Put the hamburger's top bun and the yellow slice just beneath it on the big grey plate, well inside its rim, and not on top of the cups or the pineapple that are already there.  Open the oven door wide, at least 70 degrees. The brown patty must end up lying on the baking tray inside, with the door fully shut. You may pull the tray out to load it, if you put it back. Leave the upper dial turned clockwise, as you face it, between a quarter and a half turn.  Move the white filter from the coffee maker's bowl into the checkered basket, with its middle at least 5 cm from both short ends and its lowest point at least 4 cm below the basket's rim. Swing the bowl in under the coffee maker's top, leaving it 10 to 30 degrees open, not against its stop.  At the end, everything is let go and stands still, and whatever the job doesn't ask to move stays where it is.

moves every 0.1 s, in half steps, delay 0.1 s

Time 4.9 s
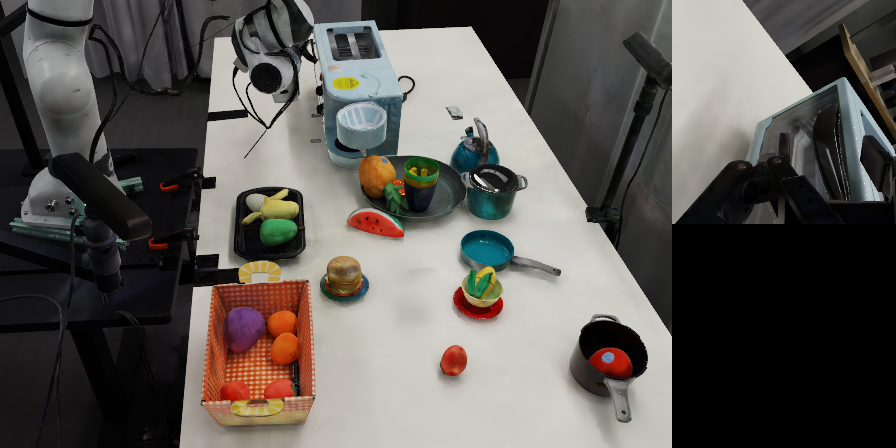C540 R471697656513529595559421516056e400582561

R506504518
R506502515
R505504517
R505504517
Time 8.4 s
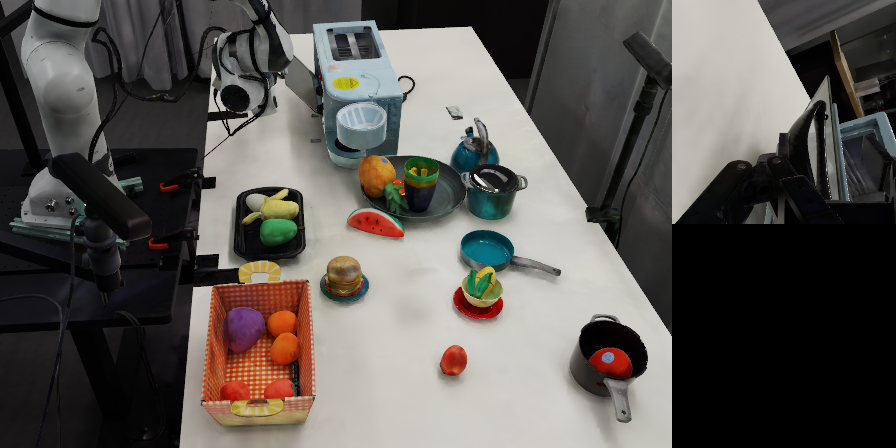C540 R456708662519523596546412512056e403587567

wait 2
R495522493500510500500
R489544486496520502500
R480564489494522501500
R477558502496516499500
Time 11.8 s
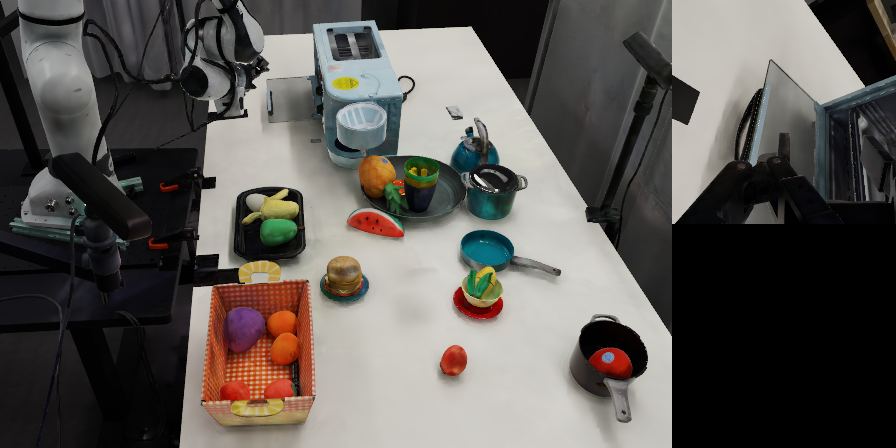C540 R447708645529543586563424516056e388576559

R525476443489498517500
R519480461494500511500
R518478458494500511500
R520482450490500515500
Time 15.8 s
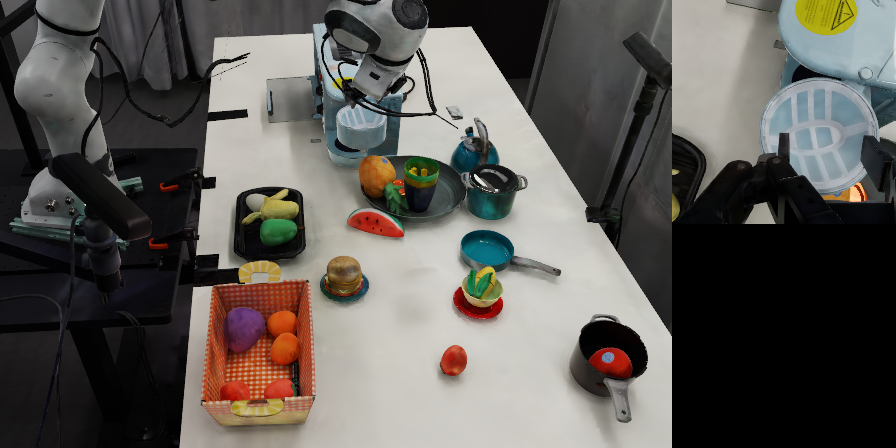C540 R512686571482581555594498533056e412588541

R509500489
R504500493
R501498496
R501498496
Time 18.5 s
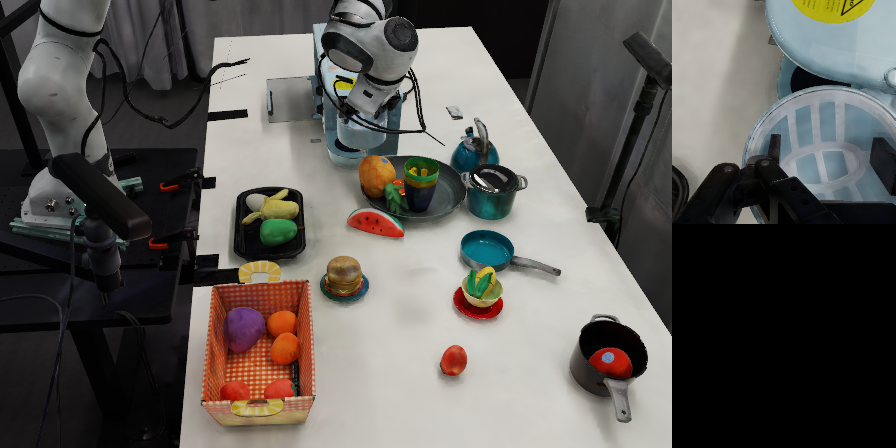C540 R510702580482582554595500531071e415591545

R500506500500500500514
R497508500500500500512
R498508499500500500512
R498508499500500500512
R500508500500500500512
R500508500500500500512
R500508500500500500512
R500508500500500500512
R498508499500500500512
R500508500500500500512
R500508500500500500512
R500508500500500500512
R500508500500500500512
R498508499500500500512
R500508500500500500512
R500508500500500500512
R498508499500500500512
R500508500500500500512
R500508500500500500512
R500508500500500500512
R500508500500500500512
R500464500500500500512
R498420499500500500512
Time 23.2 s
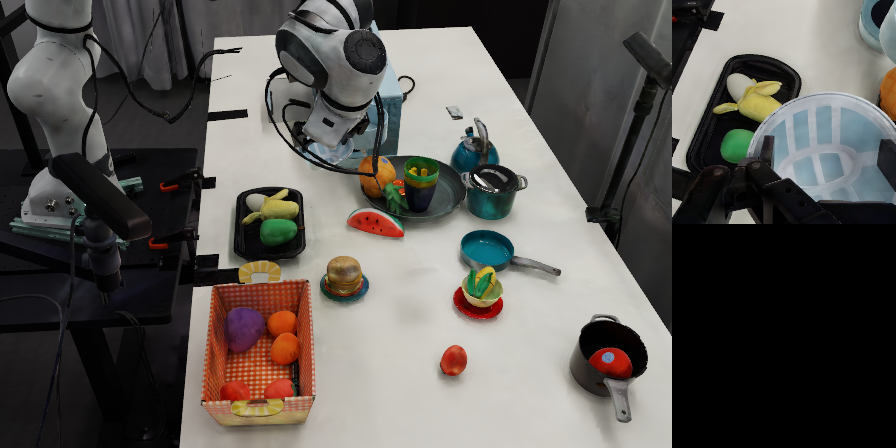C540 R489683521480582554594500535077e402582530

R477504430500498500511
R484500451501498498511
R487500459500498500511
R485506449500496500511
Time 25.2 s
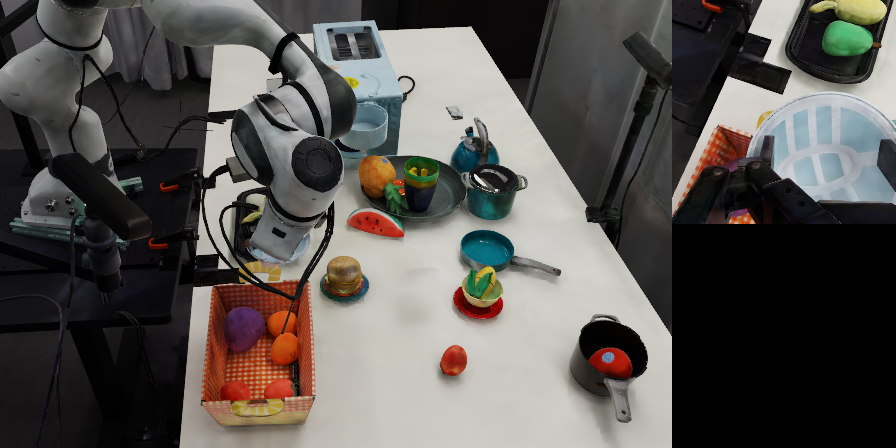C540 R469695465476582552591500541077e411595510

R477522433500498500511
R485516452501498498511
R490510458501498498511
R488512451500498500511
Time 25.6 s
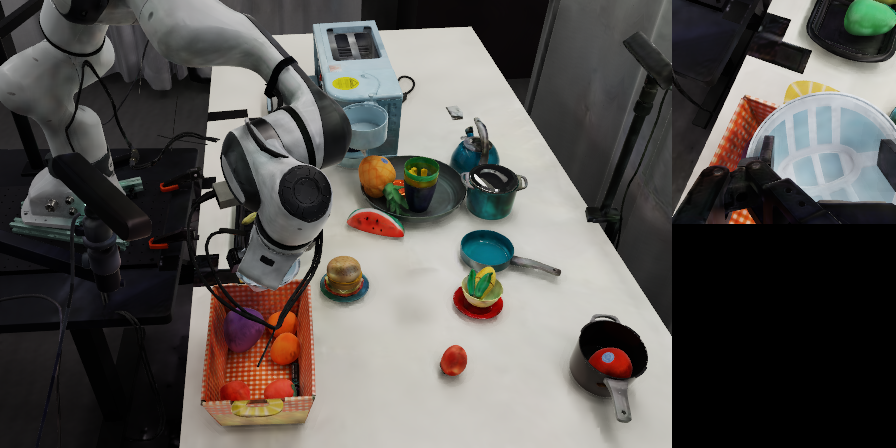C540 R465699454476582552591500542077e412600505

R478522435500498500511
R484516453501498498511
R494506467500498500511
R496504471500498500511
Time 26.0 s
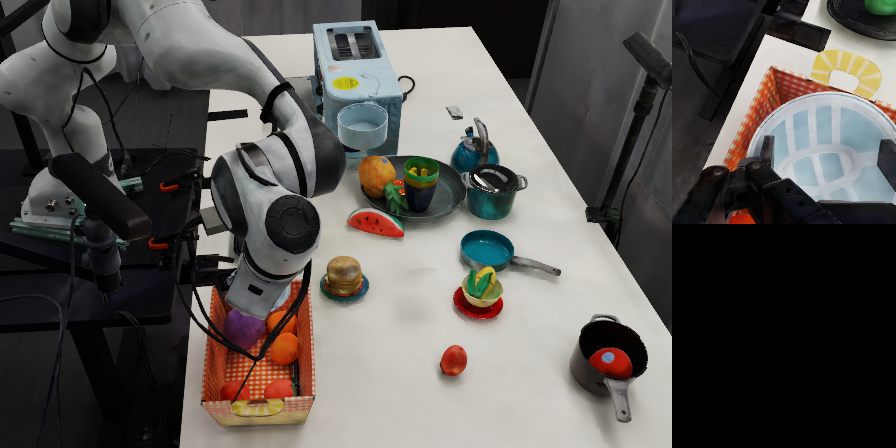C540 R462702444475582552590500543077e414606499

R489510466500498500511
R490510471501498498511
R497504482501498498511
R499502486500500500511
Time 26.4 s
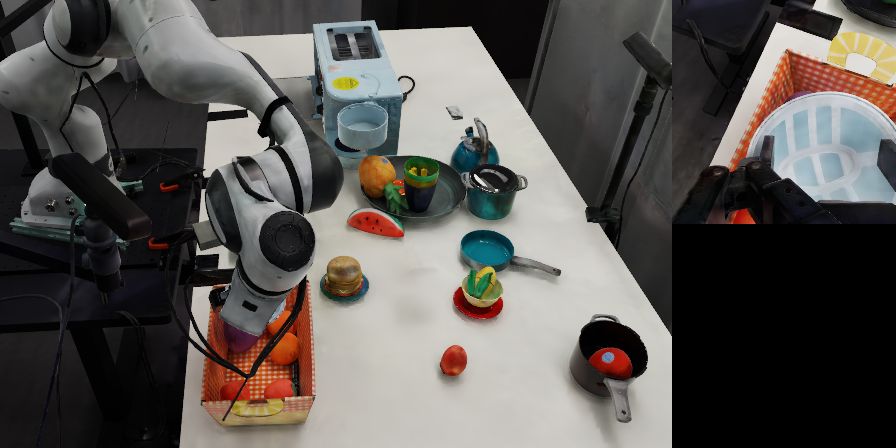C540 R460704438475582552590500544077e414609496

R497502485500500500511
R497502485500500500511
R497502487500498500511
R497504487501498498511
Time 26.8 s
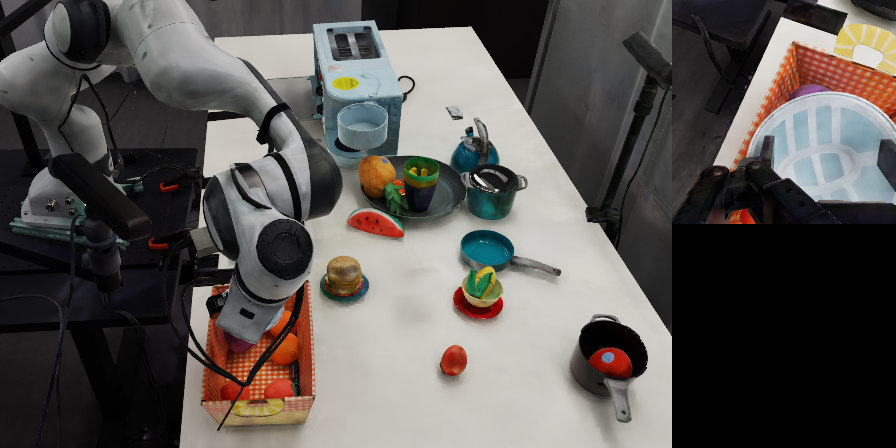C540 R459705435475582552590500543077e414611494

R498502490501498498511
R499498494500500500511
R503498500500500500511
R504498501500500500511
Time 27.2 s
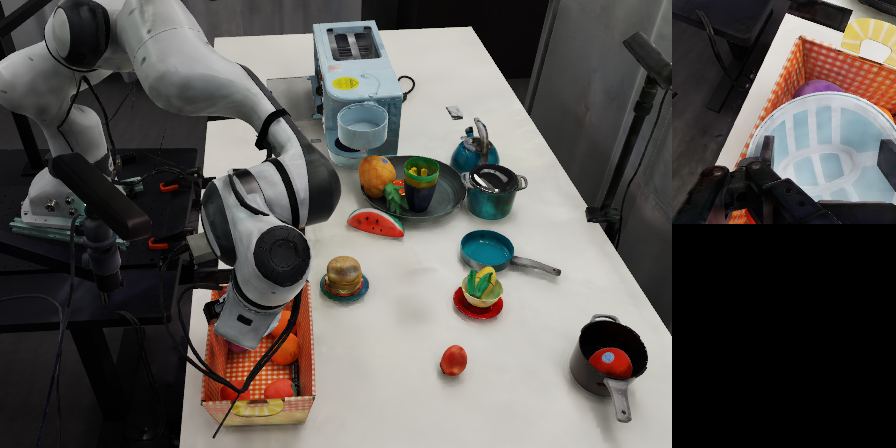C540 R458706434475582551590500544077e414613493

R503498500500500500511
R503498500500500500511
R500498500500500500511
R500500500500500500511
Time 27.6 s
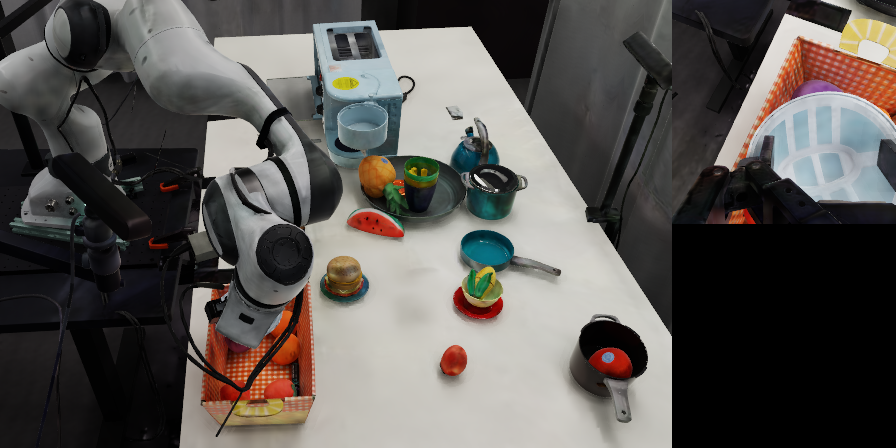C540 R459706434474582551590500544077e414613493

R500500500500500500511
R500500500500500500511
R500500500500500500511
R501530498500500500511
R503560497500500500511
R501580496501502498511
R501550496501502498511
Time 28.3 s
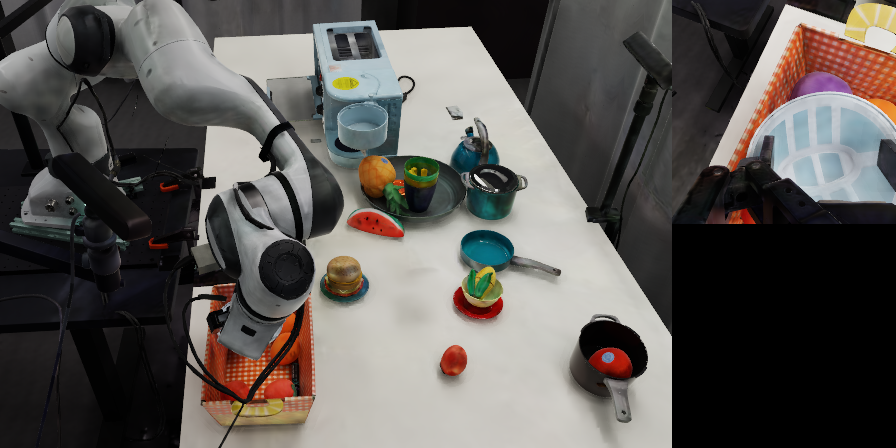C540 R459714434474582552590501544077e415616492

R501534496500500497511
R504534498498500499511
R503546500500500500511
R501540498500500500511
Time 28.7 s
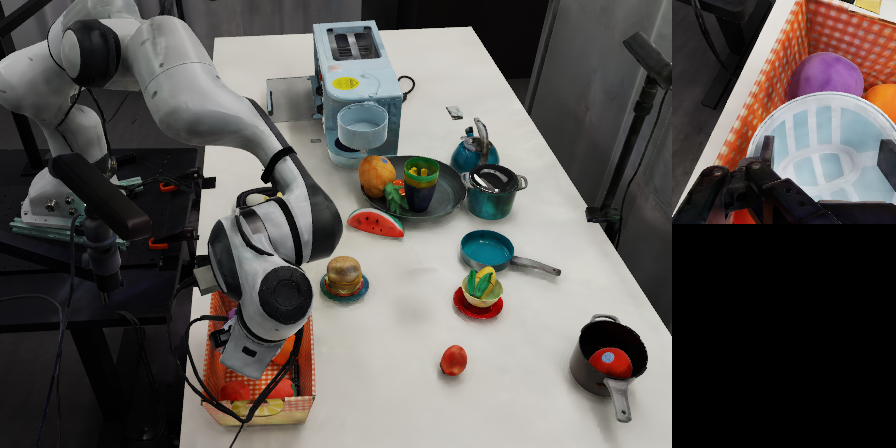C540 R458723433475582552590500544077e416620490

R504520498500500497511
R503514500500500497511
R500518500500500500511
R501520498500500500511
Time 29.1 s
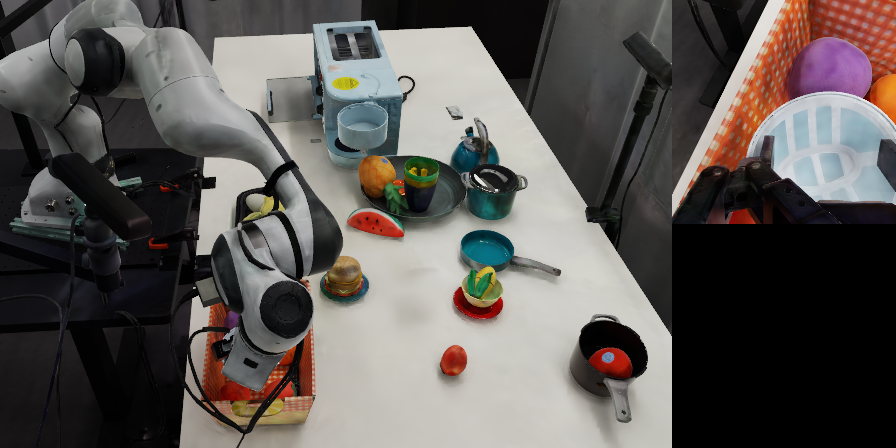C540 R459728433475582552590500544077e417623489

R501516498500500500511
R503512500500500497511
R503512500500500497511
R501510498500500500511
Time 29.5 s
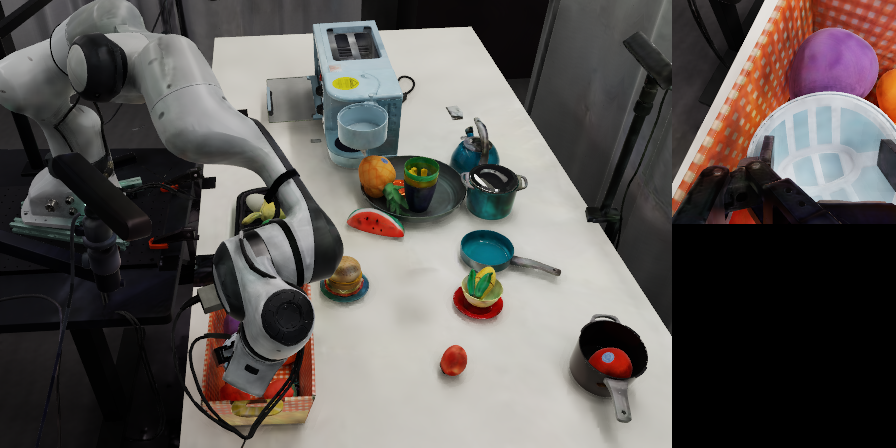C540 R459731433475582552590500544077e418625489

R500506500500500500511
R501500498500500500511
R500498500500500500511
R500498500500500500511
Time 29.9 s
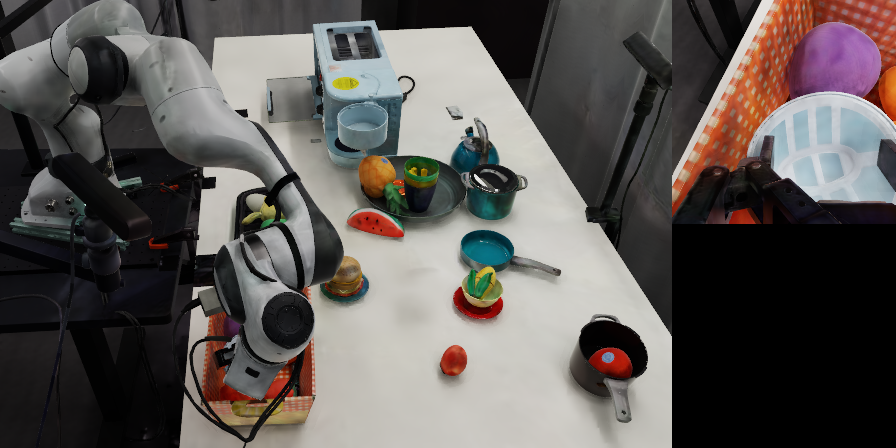C540 R459732433475582552590500544077e418626489

R500498500500502500488
R500498500500500500488
R500500500501500498488
R500500500500500500489
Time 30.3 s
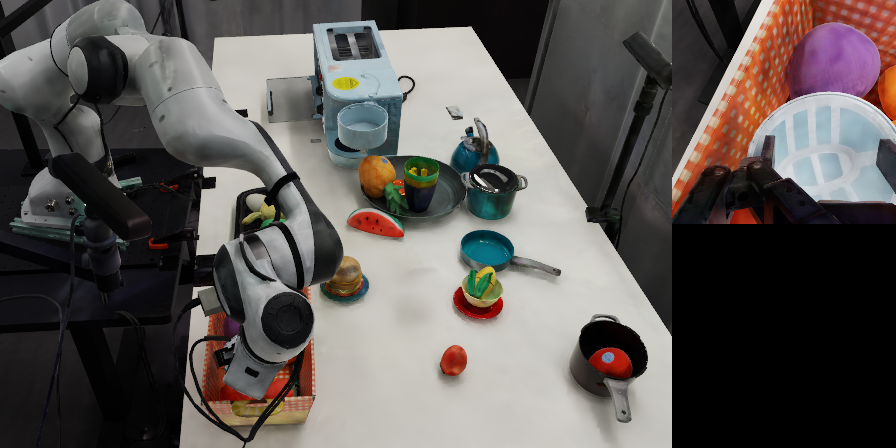C540 R459732433475582552590500544070e418626488

hold
hold
hold
hold
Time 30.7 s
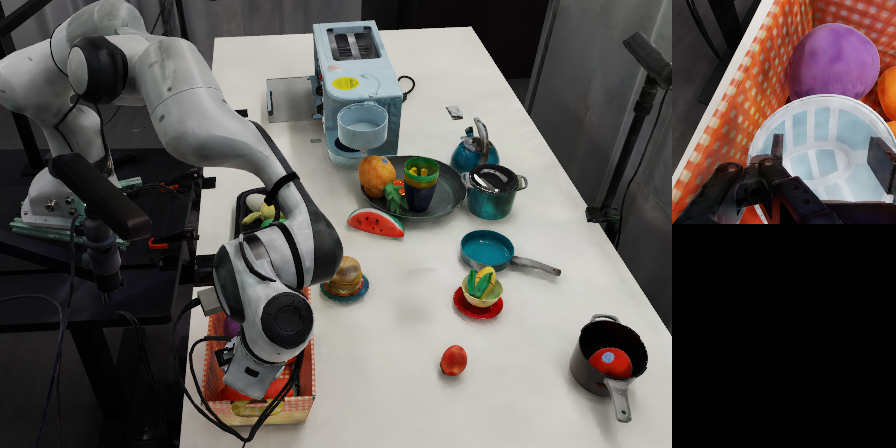C540 R459732433475582552590500543064e417625489

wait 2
R500454500
R500408500
R507378511498502499500
R511390522496506499500
R521444540487510500524
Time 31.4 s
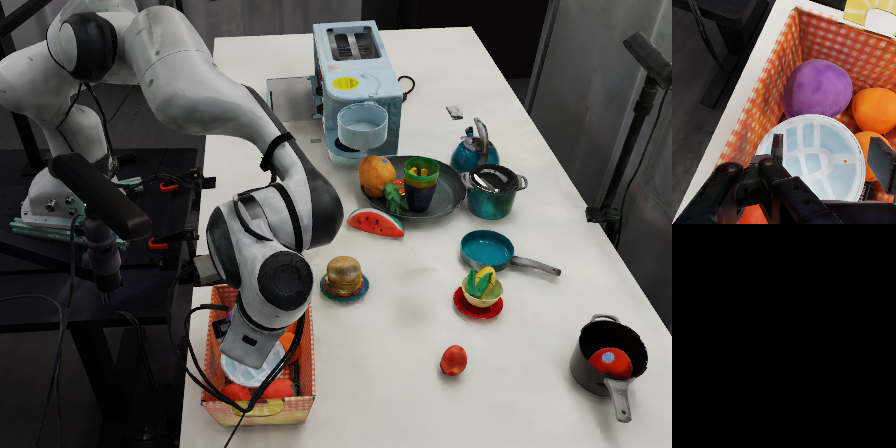C540 R460713433476583551591500542064e415616492

R532474552483514499524
R534488556481514498521
R534492556483516496511
R537498553481518495500
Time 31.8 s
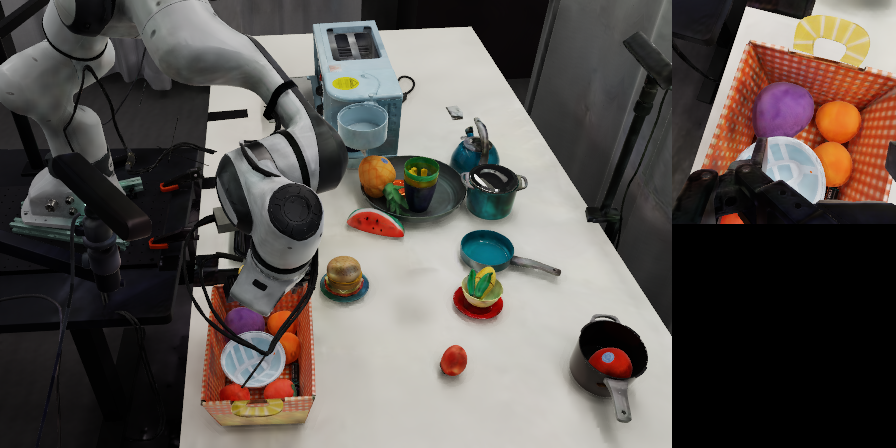C540 R468706443482588543594504533087e414602504

R535506555481516495500
R535506555483514496500
R535504555483516496500
R537504553483516496500
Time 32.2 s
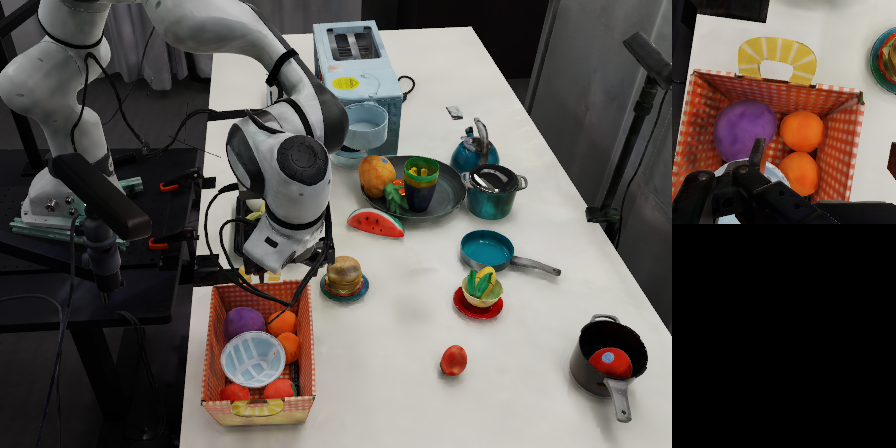C540 R476707455489594532598504520088e411593515

R537510556481514498500
R534514553481514498500
R537516553481514498500
R520508532488508498500
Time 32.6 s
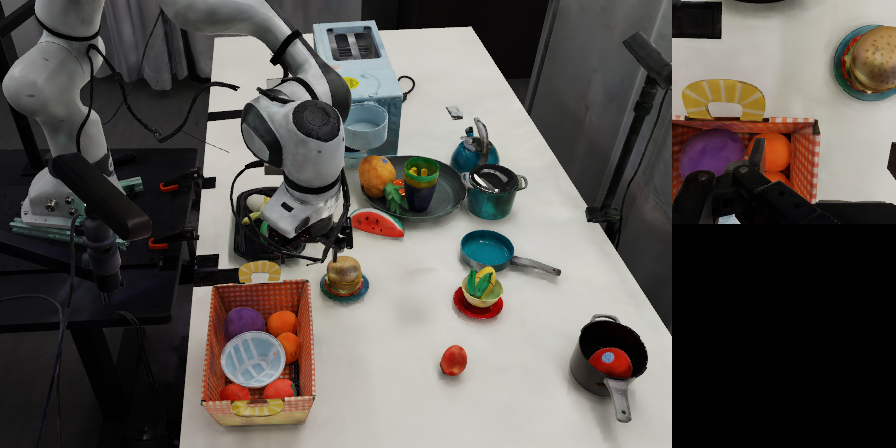C540 R485709466494598521600504509088e409588523

R520510532488508498500
R527514537487512497500
R535520555484512497500
R524516540490508500500
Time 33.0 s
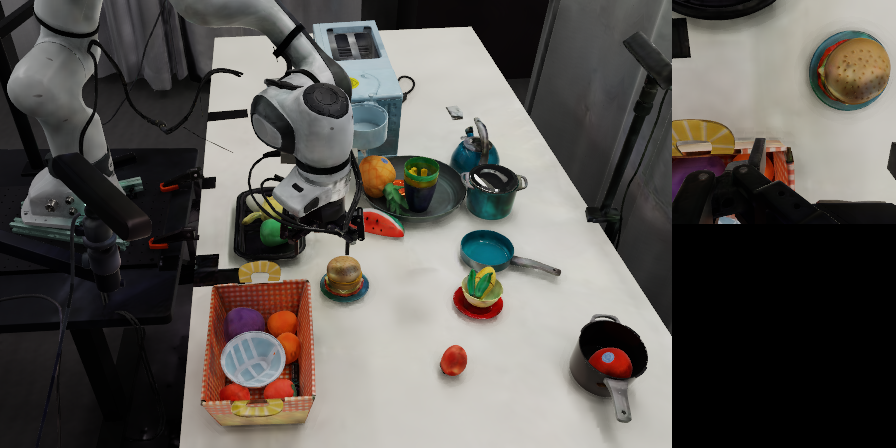C540 R491712475497599512600503500088e409587528

R513510519493506499500
R514508514494506498500
R521512528491506498500
R515512525493506499500
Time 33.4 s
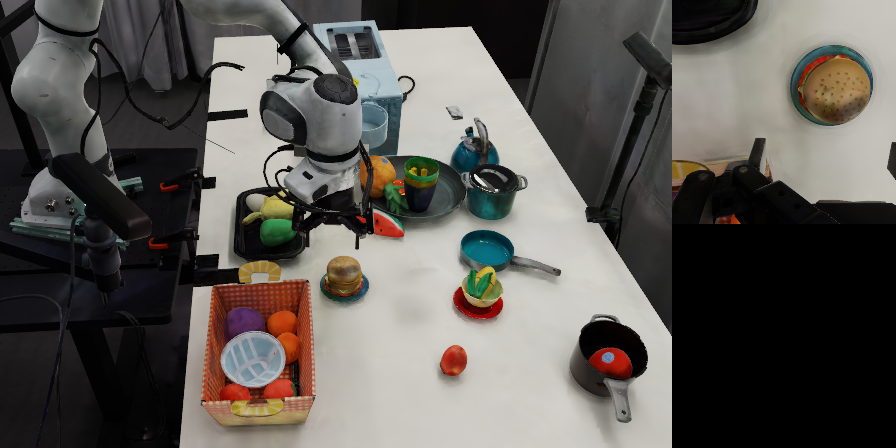C540 R495714480499600506600501495088e410587532

R508508512494504501500
R506504508
R508504509496502499500
R510504510
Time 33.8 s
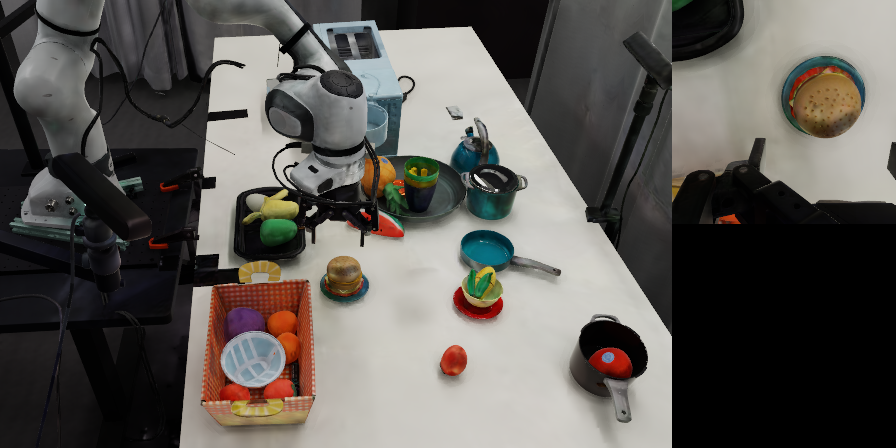C540 R497715484499600503600501492088e411587534

R507504511496502499500
R505504509496504499500
R503504505
R500504503
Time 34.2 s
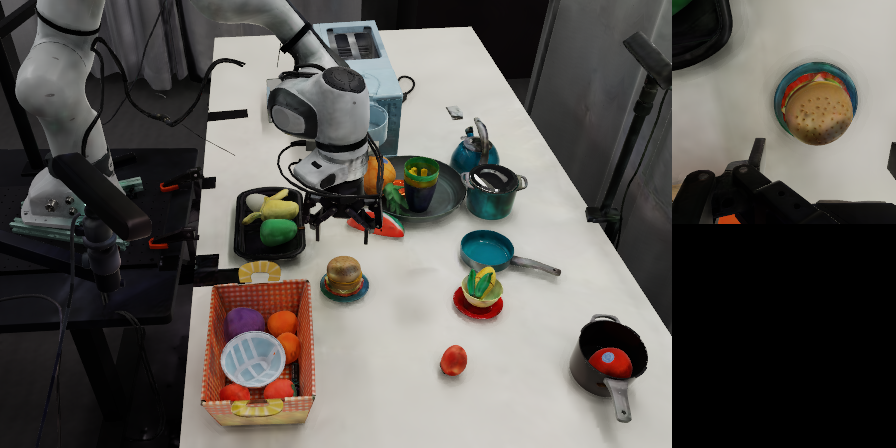C540 R499716486500600500600500490088e411587535

hold
hold
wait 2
R503530500
R507558498
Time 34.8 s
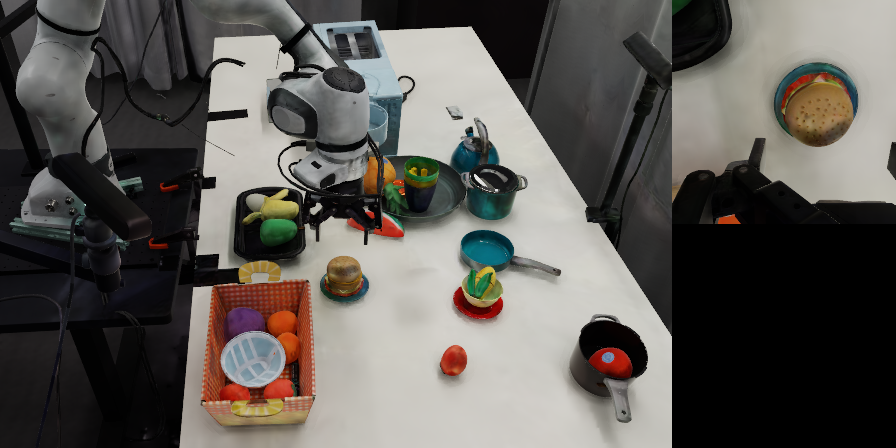C540 R499717486500600500600500490088e412588536

R511570496
R510536498
R504518501
R502522501503502500500
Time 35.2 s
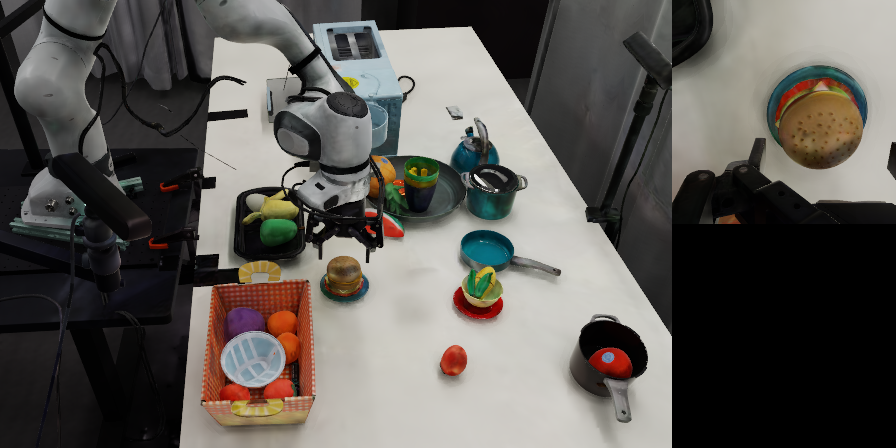C540 R500728485500600499600500490088e418594535

R500538500
R504528498
R504516501
R502512501
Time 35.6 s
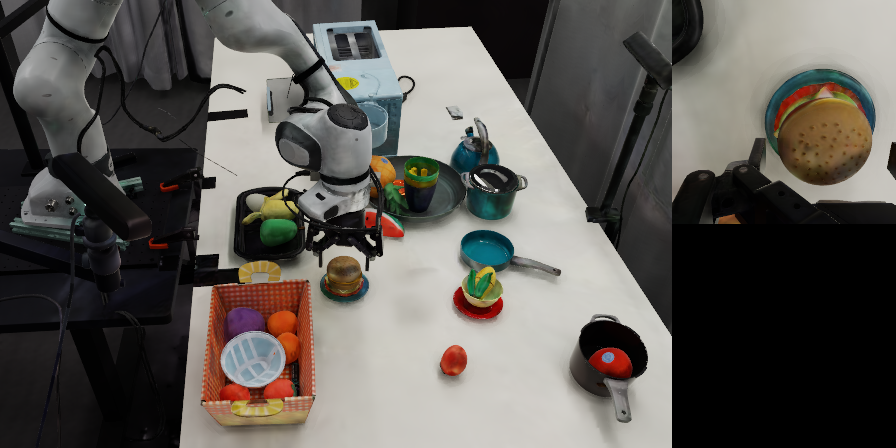C540 R500733485500600500599500489088e421596535

R502516501
R503518500
R503514500
R501514498
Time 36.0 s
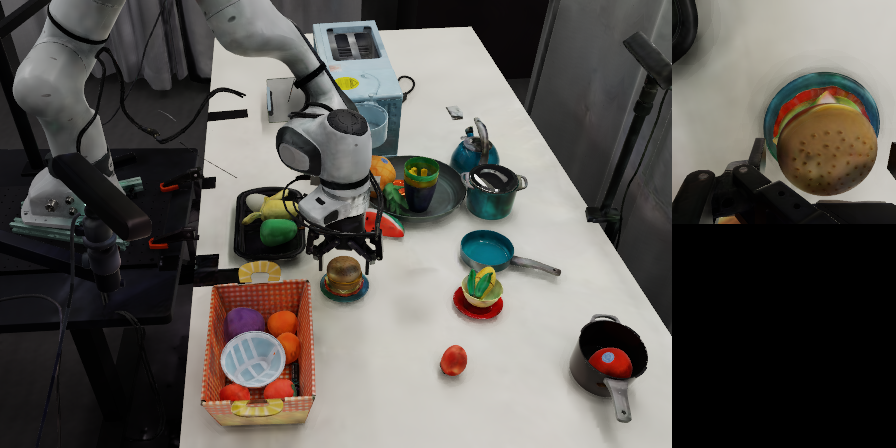C540 R500736486500600500599500489088e422597535

R502510501
R502506501500500500460
R502500501500500500460
R500500500500500500460
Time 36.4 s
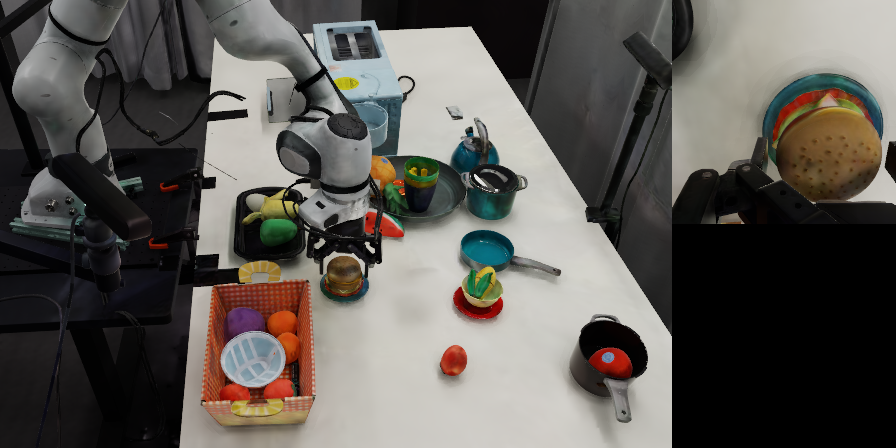C540 R500738486500600500599500489080e423598534

R500500500500500500460
R500502500500500500460
R500500500500500500460
R500500500500500500460
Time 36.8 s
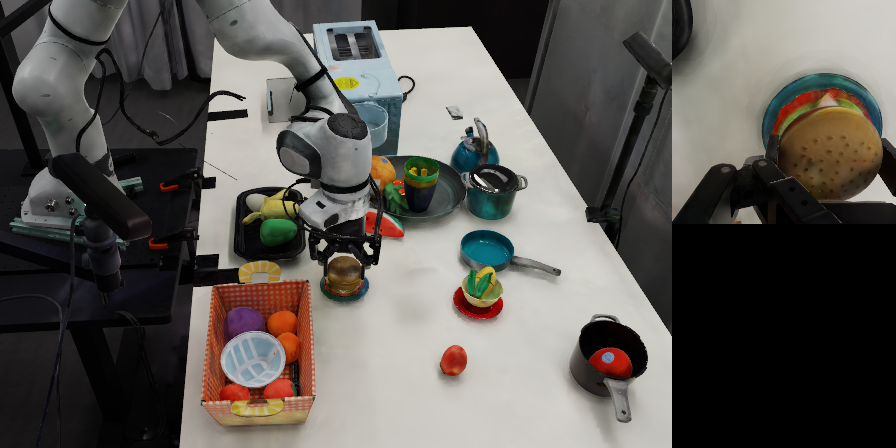C540 R500738486500600500599500490071e422598534

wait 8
R500466500
R502430501
R506408515502484501490
R508414525502470501490
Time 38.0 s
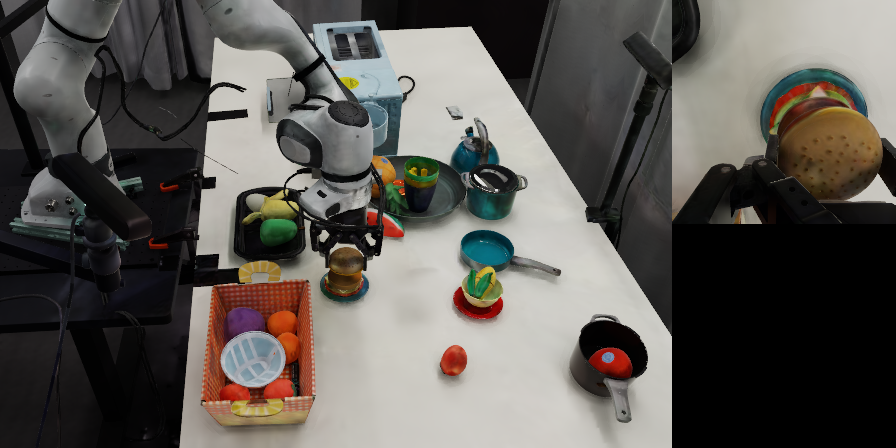C540 R502729486500600500600500492071e419595535

R513438529500466500490
R516446528499464502490
R516448531499464502490
R519448531500464500490
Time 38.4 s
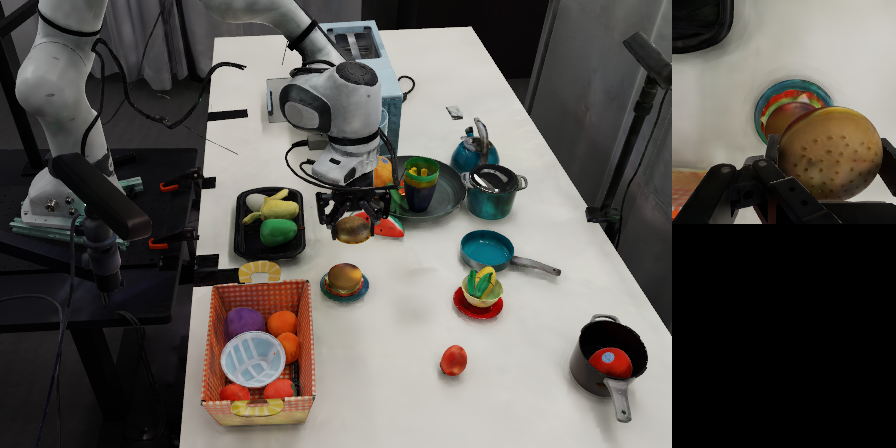C540 R505715492500600500598500518071e413588536

R519458531500464500490
R519466531500464500490
R521476535500464500490
R521478535500464500490
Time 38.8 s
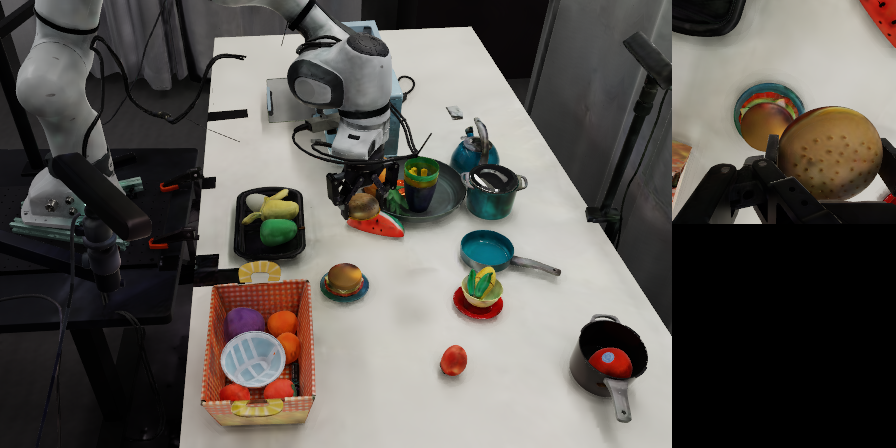C540 R510707499500600500589500545071e410586537

R521484535499464502490
R522488536499464502490
R524494537500464500490
R526498534500464500490
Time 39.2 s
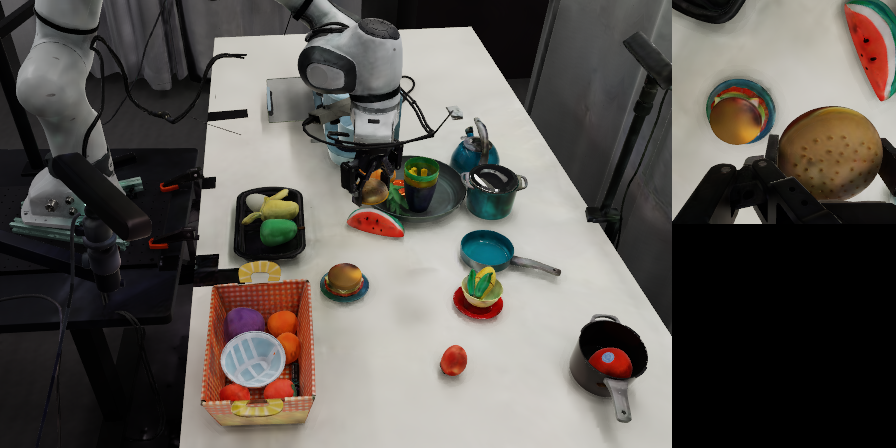C540 R514704508500600500573500568071e411587539

R525498533500462500490
R525498536499462502490
R525496536499464502490
R525496536500464500490
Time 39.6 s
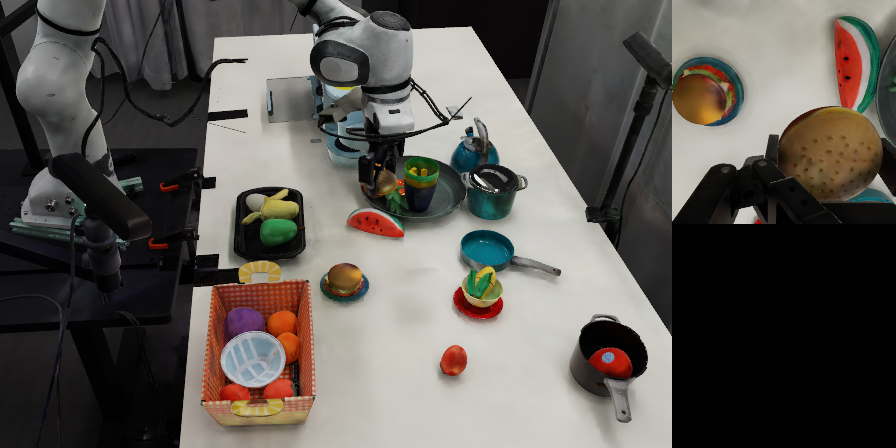C540 R520704516500600500551500586071e413589540

R525498533500464500490
R523498535500464500490
R525498536500464500490
R527496537500464500490
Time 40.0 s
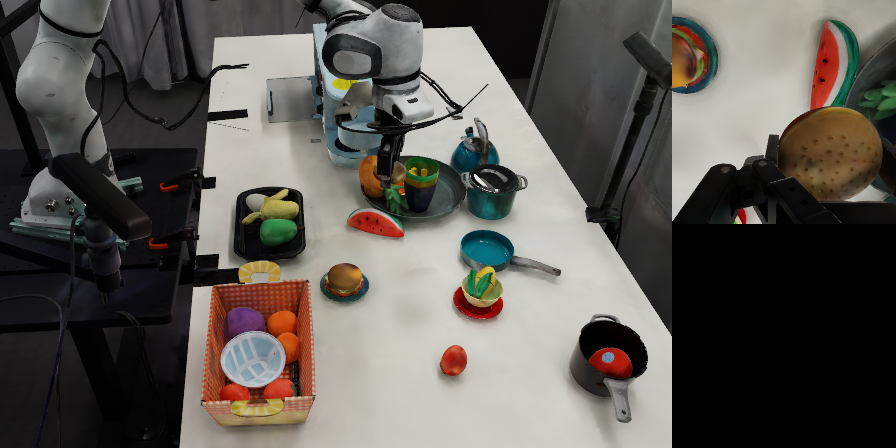C540 R525704525500600500525500597071e416591541

R526498534499464502490
R527498537499464502490
R528500538500464500490
R528498538500464500490
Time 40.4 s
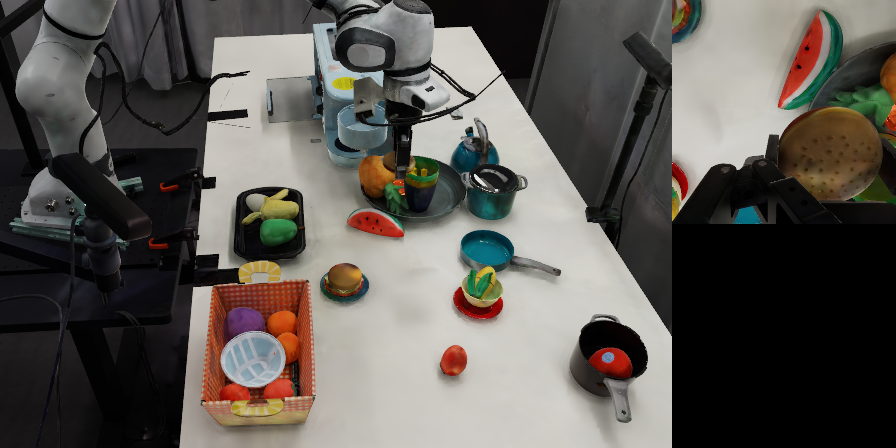C540 R530705534500600500497500600071e419594543

R528500538500464500490
R528500541500464500490
R530500542500464500490
R530500542499464502490
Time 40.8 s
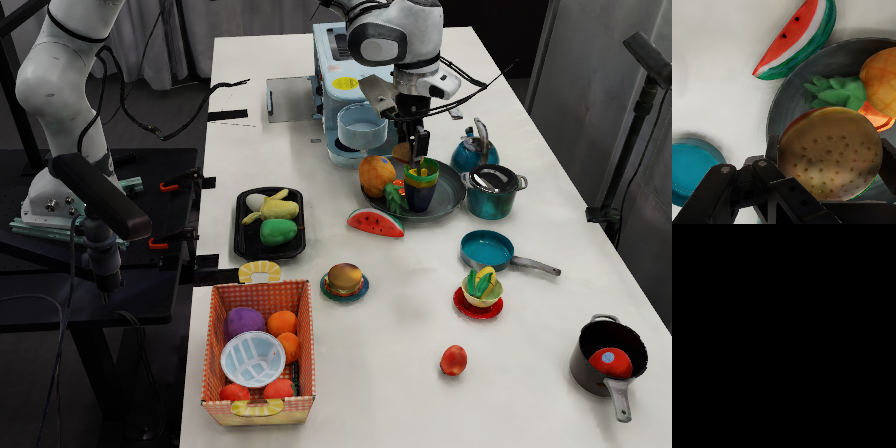C540 R536706543500600500469500595071e423598544

R530502545499464502490
R532504547500464500490
R533504548500464500490
R535502549500464500490
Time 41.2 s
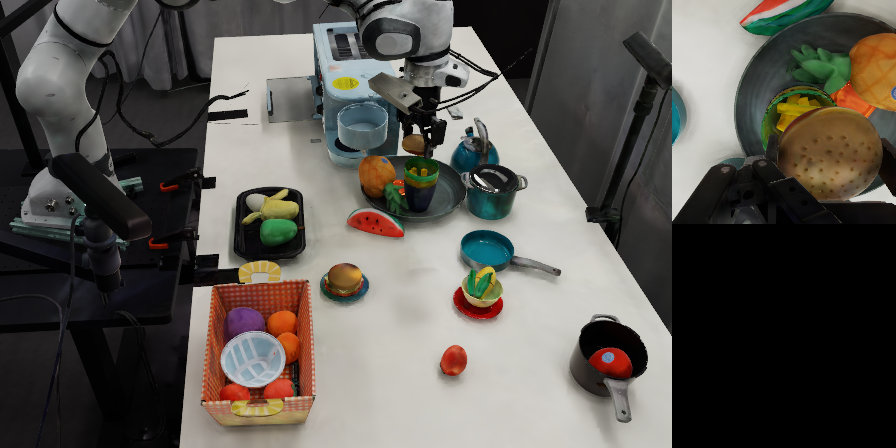C540 R542707554500600500444500583071e428605546

R533502548500468500490
R527502540500474500490
R521502528500478500490
R514498514498488499490
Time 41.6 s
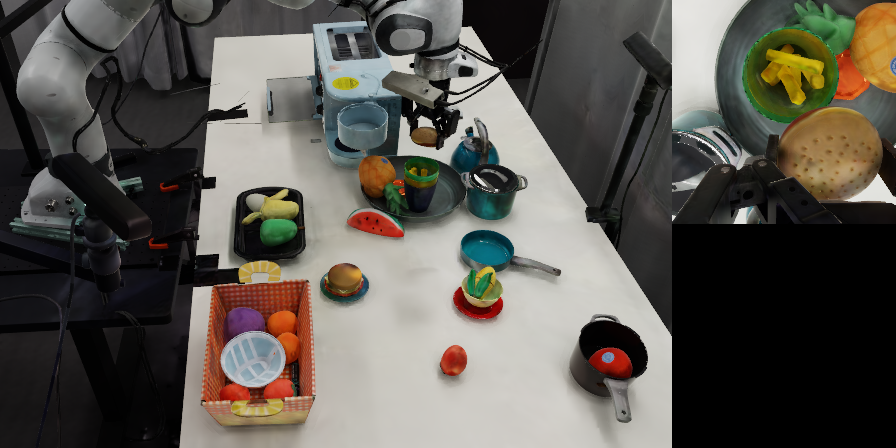C540 R548709564500600500427499568071e432612549

R511498512498490499490
R510498513499488502490
R513498516500490500490
R514498509500492500490
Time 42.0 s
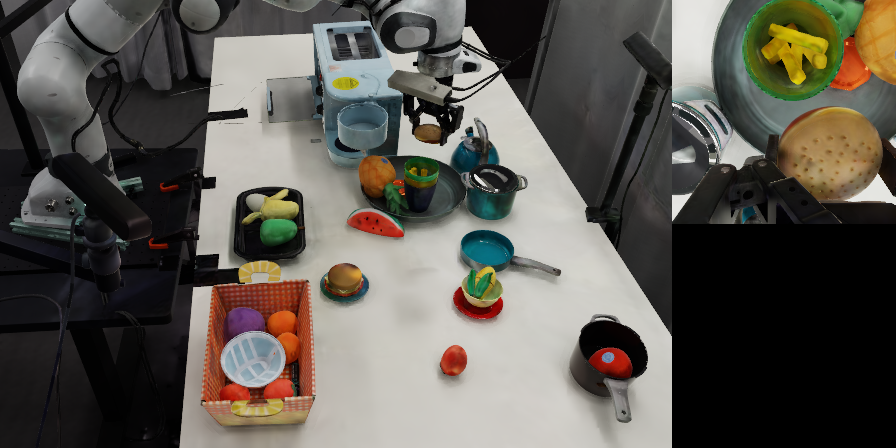C540 R550709568499600500421499561071e434616550

R509496508498492499490
R509496508500492500490
R510498510500494500490
R508498506500494500490
